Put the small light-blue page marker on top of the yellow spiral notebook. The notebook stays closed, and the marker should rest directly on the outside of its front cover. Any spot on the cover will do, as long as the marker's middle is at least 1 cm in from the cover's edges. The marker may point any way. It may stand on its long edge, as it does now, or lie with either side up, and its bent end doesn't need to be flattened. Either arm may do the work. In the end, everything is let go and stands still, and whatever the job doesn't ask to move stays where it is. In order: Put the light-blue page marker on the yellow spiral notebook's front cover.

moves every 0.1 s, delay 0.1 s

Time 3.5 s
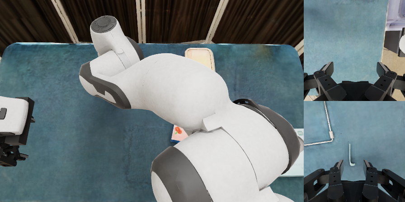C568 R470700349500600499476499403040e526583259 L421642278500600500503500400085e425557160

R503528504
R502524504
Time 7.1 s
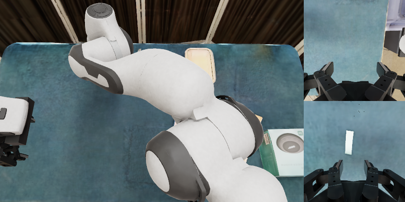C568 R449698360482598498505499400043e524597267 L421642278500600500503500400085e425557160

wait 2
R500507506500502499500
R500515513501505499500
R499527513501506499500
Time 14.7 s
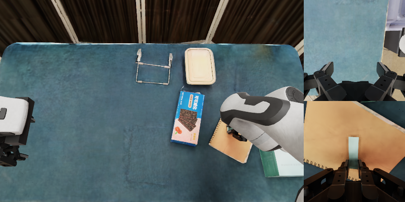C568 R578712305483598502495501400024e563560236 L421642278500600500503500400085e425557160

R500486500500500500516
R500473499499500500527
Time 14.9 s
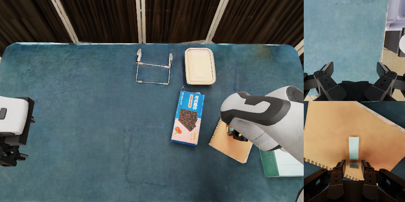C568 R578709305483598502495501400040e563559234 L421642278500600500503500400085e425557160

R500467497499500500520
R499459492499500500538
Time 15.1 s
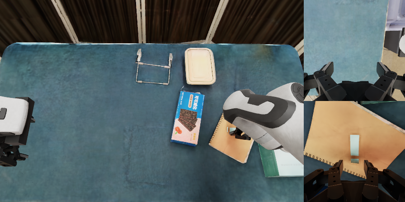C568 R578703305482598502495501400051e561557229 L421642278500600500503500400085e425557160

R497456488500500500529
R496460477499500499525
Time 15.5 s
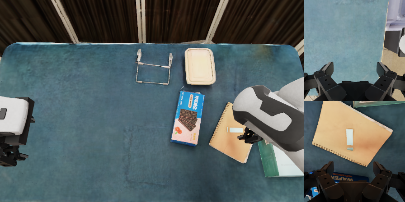C568 R576686298483598501495500400085e554551211 L421642278500600500503500400085e425557160

R495481474
R498491486
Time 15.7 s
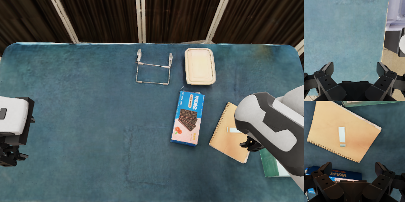C568 R575682293483599502495501400085e551550204 L421642278500600500503500400085e425557160

R500497495
hold
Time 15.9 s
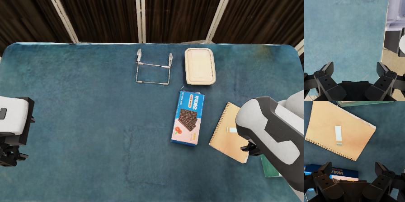C568 R575681291483599502495501400085e550549202 L421642278500600500503500400085e425557160

hold
hold
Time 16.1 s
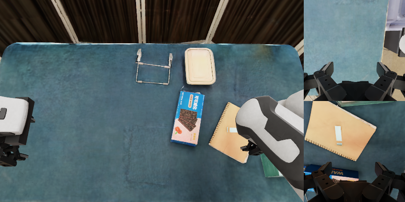C568 R575682291483599501495501400085e550549202 L421642278500600500503500400085e425557160

hold
hold
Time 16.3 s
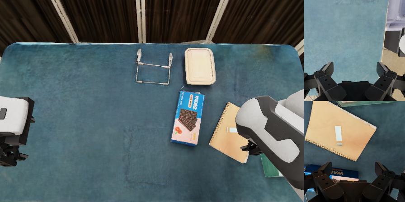C568 R575682291483599501495500400085e550549202 L421642278500600500503500400085e425557160

hold
hold
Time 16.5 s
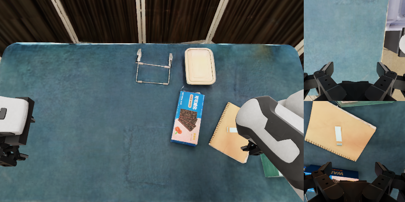C568 R575682291483599501495500400085e550549202 L421642278500600500503500400085e425557160

hold
hold
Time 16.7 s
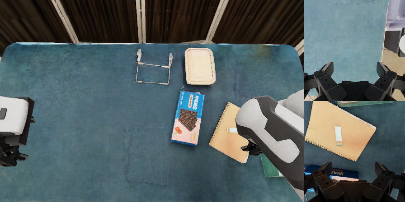C568 R575682291483599501495500400085e550549202 L421642278500600500503500400085e425557160

hold
hold
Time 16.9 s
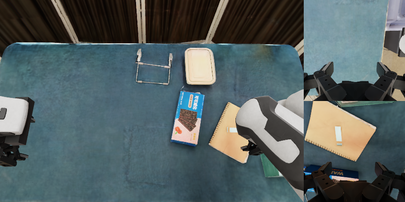C568 R575682291483599501495500400085e550549202 L421642278500600500503500400085e425557160

hold
hold
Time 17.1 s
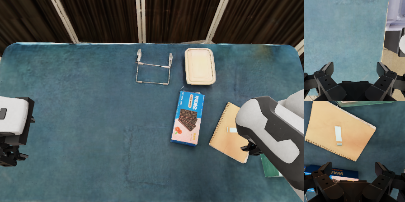C568 R575682291483599501495500400085e550549202 L421642278500600500503500400085e425557160

hold
hold
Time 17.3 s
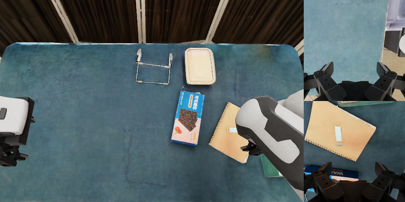C568 R575682291483599501495500400085e550549202 L421642278500600500503500400085e425557160

hold
hold
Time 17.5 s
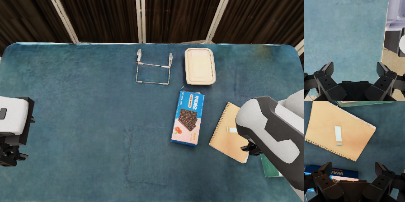C568 R575682291483599501495500400085e550549202 L421642278500600500503500400085e425557160

done
